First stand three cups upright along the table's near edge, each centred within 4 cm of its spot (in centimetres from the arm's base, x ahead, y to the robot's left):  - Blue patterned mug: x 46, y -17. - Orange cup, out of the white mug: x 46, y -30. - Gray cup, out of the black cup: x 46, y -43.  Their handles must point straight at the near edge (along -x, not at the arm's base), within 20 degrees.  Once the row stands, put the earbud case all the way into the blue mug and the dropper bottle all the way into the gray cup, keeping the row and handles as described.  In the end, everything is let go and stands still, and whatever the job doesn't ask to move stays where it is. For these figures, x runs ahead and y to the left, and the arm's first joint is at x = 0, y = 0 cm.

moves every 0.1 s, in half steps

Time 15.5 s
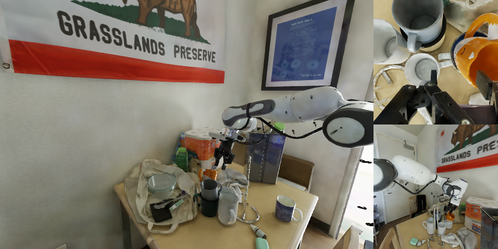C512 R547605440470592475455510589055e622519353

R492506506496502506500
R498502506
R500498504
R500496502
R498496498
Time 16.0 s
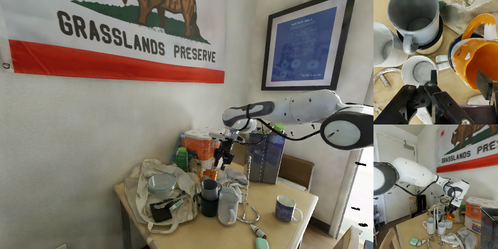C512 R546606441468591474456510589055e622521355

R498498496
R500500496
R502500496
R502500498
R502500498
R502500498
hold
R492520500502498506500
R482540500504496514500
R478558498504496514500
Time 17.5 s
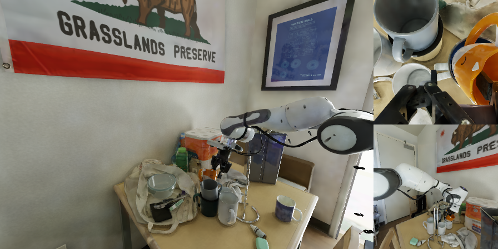C512 R542617439464589473455509589055e621525356

R496508506506496506460
R496504508506496506460
R496504508506498504460
R496504506504498504460
R498504506504498504466
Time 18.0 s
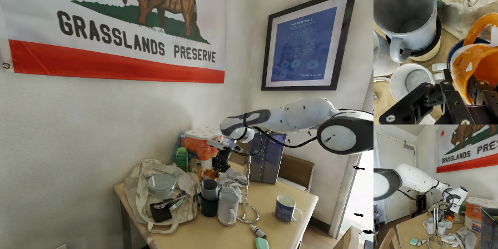C512 R541617440464589474455508589018e621525356

R498504502504496504476
R500504500502498502485
R502502500500498502492
R502490500500500502492
R502480500500500500492
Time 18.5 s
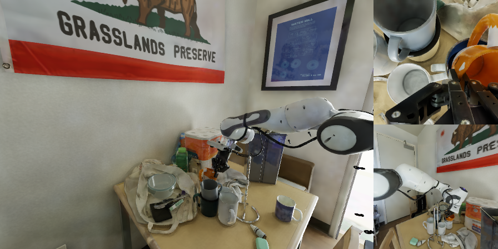C512 R541618440463589474453506588007e621525356

R502462500
R502444500
R502424500
R504406498
R506410496
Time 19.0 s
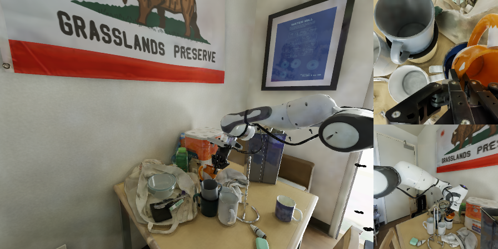C512 R540612441462589475453504588007e621523355

R508420494
R508442494
R508462496496504496492
R508474496496504494492
R510478496496504494492
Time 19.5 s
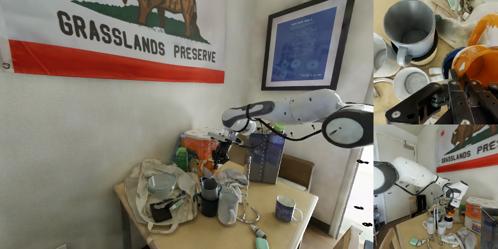C512 R540606441461589475452504588007e622520354

R508480496496504494492
R508478496496504494492
R508480498
R506482500
R504488502
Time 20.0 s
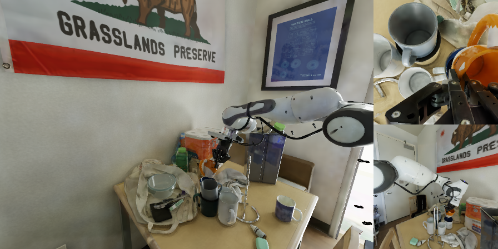C512 R541603440462589474454506588007e622519354

R502496502
hold
R500506500
R500506500
R498506500
R498506500
R498506500
R498506500
R498506500
R498504500
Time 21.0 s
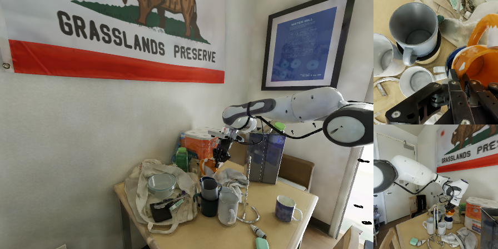C512 R542603440463589474454507588007e622519354

hold
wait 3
R506476502502498502492
R514452504
R550412506504494502492
R586378504506490502492
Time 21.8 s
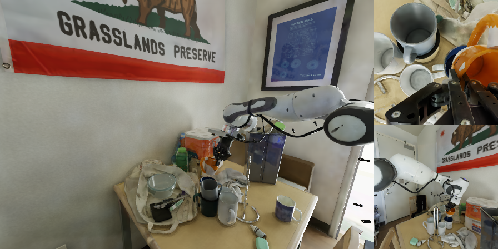C512 R543598441463590475453505588007e624516353

R630362500506484502492
R662362492506480502492
R684384478508476502492
R692404468510472504492
R694434450512464504492
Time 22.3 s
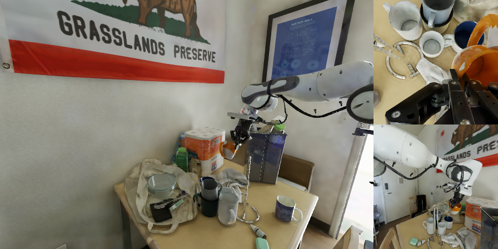C512 R572576445466591478444499583007e635501348

R694452434514460504492
R692476416516452504492
R690492404520446504492
R684512392524436504492
R678528388528430504492
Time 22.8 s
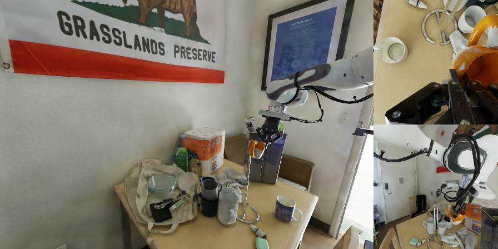C512 R608573436472594479421491561007e648486335

R670546386530422504492
R664560386532416504492
R656584400532408502492
R648602412532402500492
R626626448532396498492
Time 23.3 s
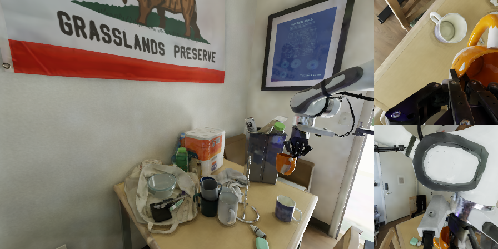C512 R639588423483597484402484510007e656478323

R606646478530394498492
R578658514526396496492
R558668542522400494492
R538658556516416492492
R524646560512430492492
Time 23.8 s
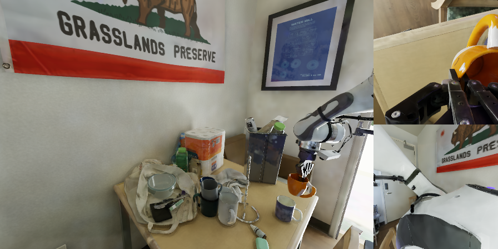C512 R653616425493599491413490452007e655483332

R510614550508452496492
R504586542504470498492
R502558530504482500492
R500540522502488502492
R500530516502492502492
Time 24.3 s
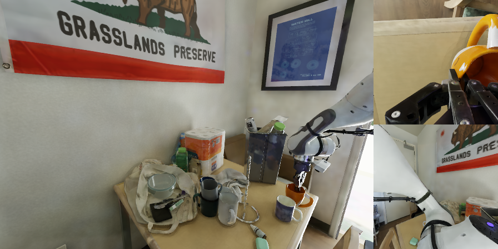C512 R655631430497600492421493440007e653491343

R498528512502494504492
R498520510502494504492
R496512508502496504492
R496506508502496504492
R496506506502496504492
R496504506502496504492
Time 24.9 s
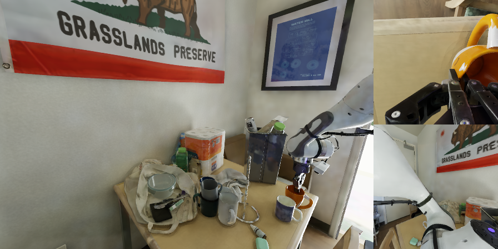C512 R655634431497600492421493439007e653492345

R496506506502496504492
R496504506502496504522
R496504504502498502522
R496504502502498502521
R498506498500500500512
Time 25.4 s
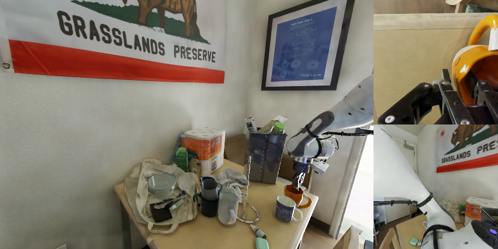C512 R654634432496600493422492438027e654493345

R498506496
R500504496
hold
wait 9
R500474500
R500448500
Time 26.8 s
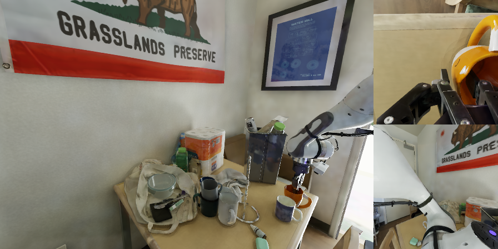C512 R654634432496600493422492437029e654492344

R486408484500498500500
R470374464500496498500
R440356428500490496500
R418354394502488496500
R400366366502484494512
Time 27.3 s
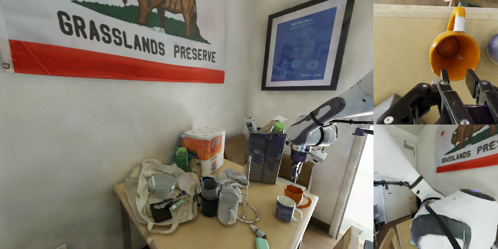C512 R644614428496600496426494434030e654483332

R392378352502480494512
R388390348504478492510
R386400350504476492500
R384410354506476492500
R382418360506474490500
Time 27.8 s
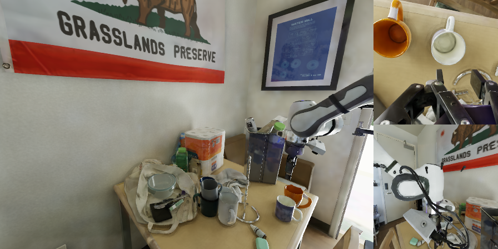C512 R618595405498600498436497423041e655473308

R378430370506474490500
R374438378508474488500
R366448394508474488500
R360456408508472488500
R350464430506472486500
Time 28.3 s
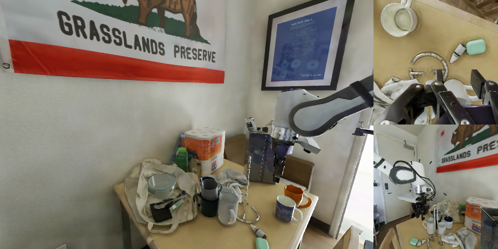C512 R589585384501600503452503412041e655471296

R342468452506474486500
R334482490506474486500
R326500520504476486500
R326528556502478484500
R326548582502478484500
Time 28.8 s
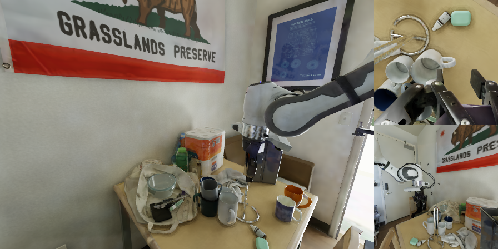C512 R558581380504600509468510406041e644475305

R334572602500480484500
R340588612500482486500
R368598606500486486500
R392600596500488488500
R428588576502492490500
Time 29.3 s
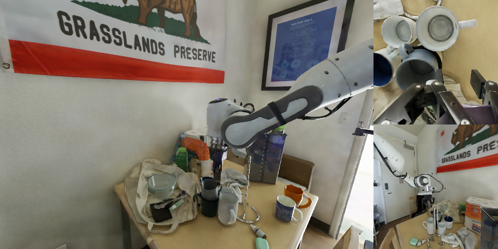C512 R533597395508599510479511403041e623490326

R456572558502494490500
R478548542502494492500
R490532530504494492500
R498514522504494494500
R500504518504494494500
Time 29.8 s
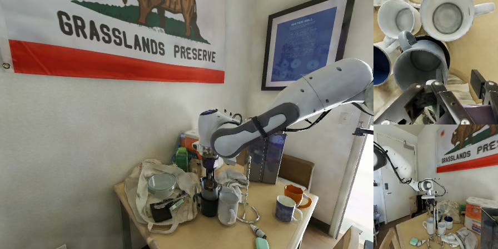C512 R529606400509599509480511403041e617498332

R502498516504496494500
R502496514504496494500
R504498514504496494500
R504500512502496494500
R504500510502496494500
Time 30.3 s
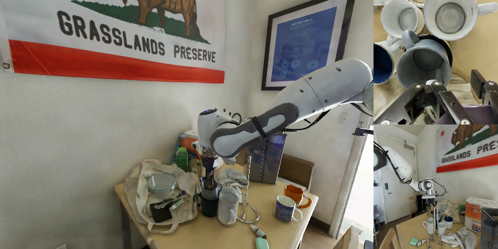C512 R529606401510599511481512403041e616498332

R502500508
R502500504
hold
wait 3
R492518506500506500500
R484536512500512500500
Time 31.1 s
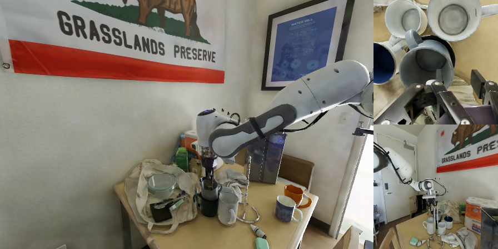C512 R529607402512599511482513402041e615500333

R486554514500512502500
R490566512500510502500
R494562510500508502500
R494552510502508504500
R492530508502506504500
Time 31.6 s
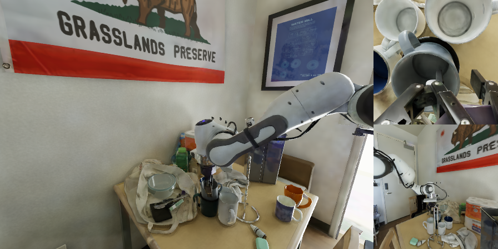C512 R529617404514599509481512403041e612505336

R490514506504506504500
R490504504504506504460
R490502504504506506460
R490502502504506504461
R492502502504506504471
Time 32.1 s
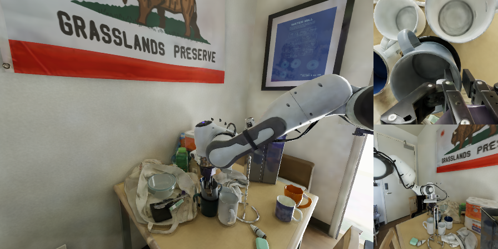C512 R529618404514599510481512403014e612506336

R492502502504506504480
R492502502504506504490
R498494502502506502494
R500482502502504502494
R500462502500502502494
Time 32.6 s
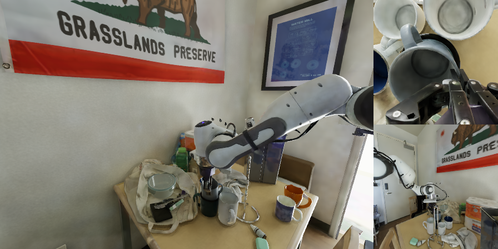C512 R528618404513599510479513403005e612506336

R500444502
R500420502
R502402498
R504402494
R504412490
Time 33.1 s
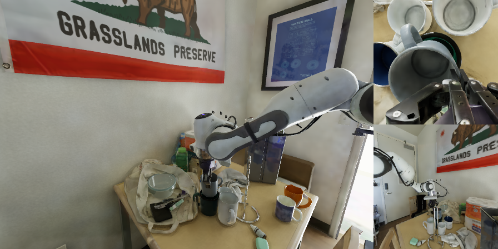C512 R527608407512598512477515404005e613504335

R506438484
R504460482
R504474480494498500494
R504480480494498500494
R504480482494498500494
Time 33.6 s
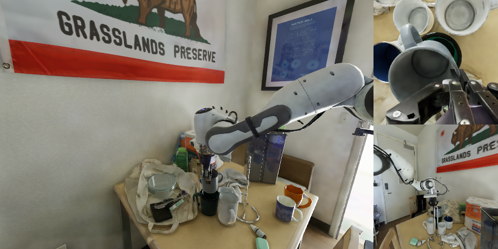C512 R528605407513598513477515404005e614502334

R504480482494498500494
R504480486
R504482490
R504488494
R504496498
